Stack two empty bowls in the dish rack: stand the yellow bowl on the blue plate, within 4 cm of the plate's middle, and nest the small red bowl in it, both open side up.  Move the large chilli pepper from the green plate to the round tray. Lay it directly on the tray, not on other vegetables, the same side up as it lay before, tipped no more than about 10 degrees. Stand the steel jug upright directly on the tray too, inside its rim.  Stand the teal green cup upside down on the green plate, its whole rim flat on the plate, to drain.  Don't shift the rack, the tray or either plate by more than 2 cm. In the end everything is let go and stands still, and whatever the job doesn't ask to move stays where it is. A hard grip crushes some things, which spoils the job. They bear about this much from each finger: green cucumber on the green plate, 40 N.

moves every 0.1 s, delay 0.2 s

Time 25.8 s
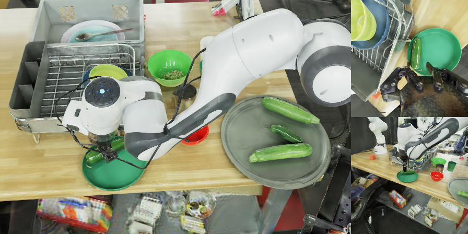C549 R441720409483594530549534420058e564617382

hold
hold
hold
hold
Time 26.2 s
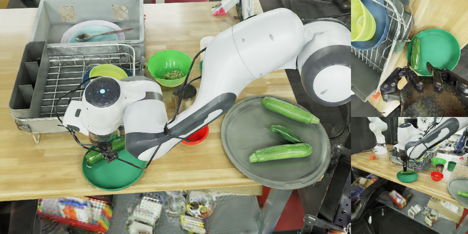C549 R441720409483594530549534420058e564616383

hold
R499501502500501501500
R499501505500502501500
R499501505
R499501503
R497506503
R495512504
R494517505
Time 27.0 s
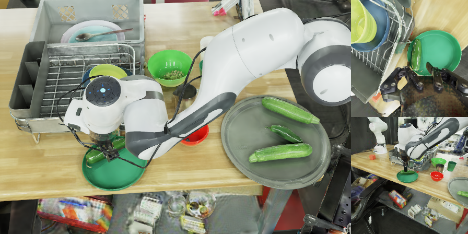C549 R442721410484594530549534420058e564617383

R492522505
R490524505
R487523505
R486521505
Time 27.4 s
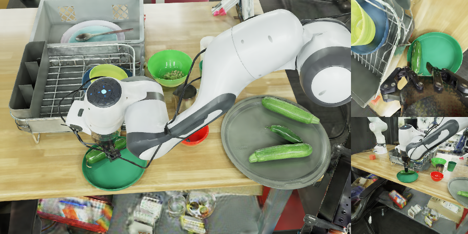C549 R443724412485594530549533419058e564618383

R485516503
R485514503
R485513502
R486514503
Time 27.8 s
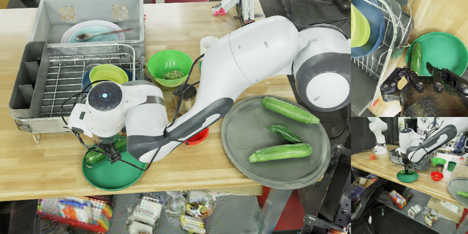C549 R443728413485594530548533419058e563621383

R486516503
R487514503
R487511502
R488509501
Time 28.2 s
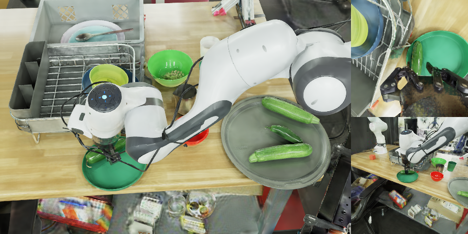C549 R442730413485594530548533419058e563624383

R488507501
R489507500
R489507500
R490505501
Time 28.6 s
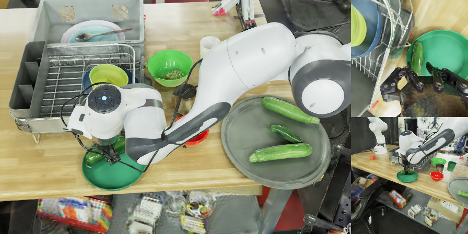C549 R441731413485594530548533419058e562626383

R490502502
R492498504
R495496503
R498497502
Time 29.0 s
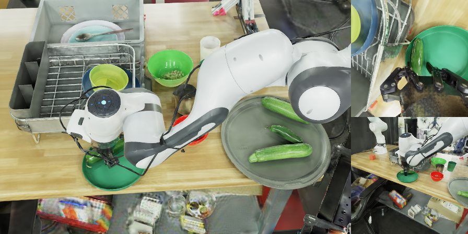C549 R439733413483594530548534419058e562629382

R500498500
R502499499
R502499499
R502500499
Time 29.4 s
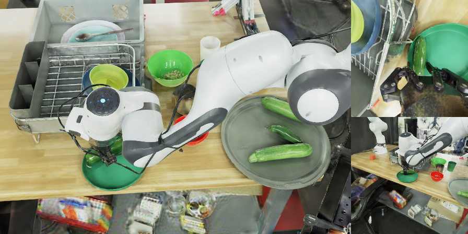C549 R439733414483594530548534419058e562629382

R503500500
R503500500
R503500500
R503500500
R503500500
R502499500
R502499500
R502499500
R502498500
R501498500
R501498500
R501498500
R501498500
R501498500
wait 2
R501501501500500500460
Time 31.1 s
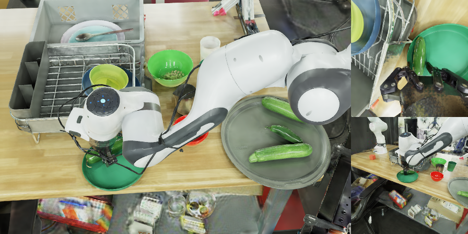C549 R439732414483594530548534419058e562629382

R501501501500500500460
R500501501500500500460
R499500500500500500460
R499500500500500500464
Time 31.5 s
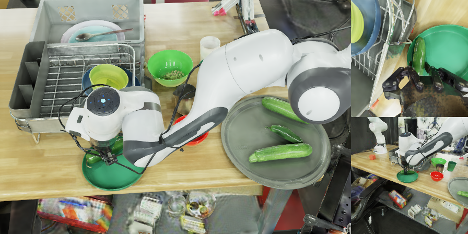C549 R439732414483594530548534419036e562629382

R499500500500500500464
R499500500500500500464
hold
hold
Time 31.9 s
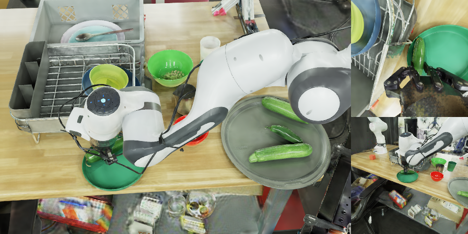C549 R439732414483594530548534419036e562627383

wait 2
R502491499
R505482498
R505461498
R506444498
R507453498
R509469497
R510488496
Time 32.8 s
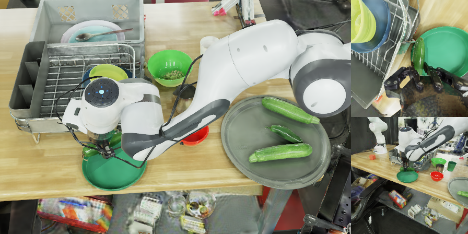C549 R438720414482593531547536419036e563622383

R509501496
R508505496
R506503497
R503500498
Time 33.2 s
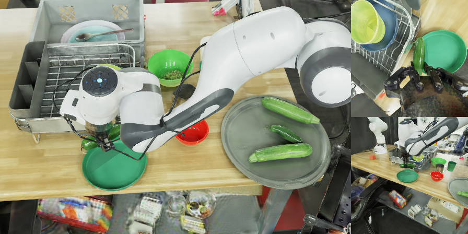C549 R440717414483594531548535419036e564617383

R501497498
R499496499
R499497500
R499499500
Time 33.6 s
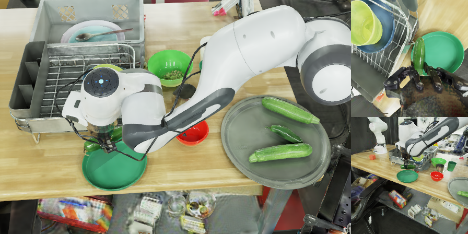C549 R441717413483594530548534419036e564616383

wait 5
R500487501499502500490
R500473501499503500490
R505451501498506500490
R511434501497509499490
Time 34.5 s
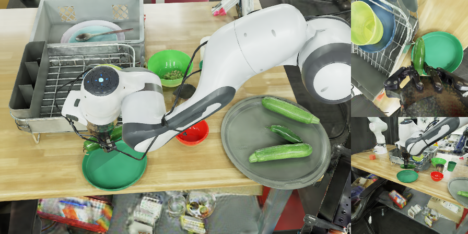C549 R440715413483594529547534418036e565614383

R526427502497511498490
R539427502497512498490
R549444503497512498490
R556461504497511498490
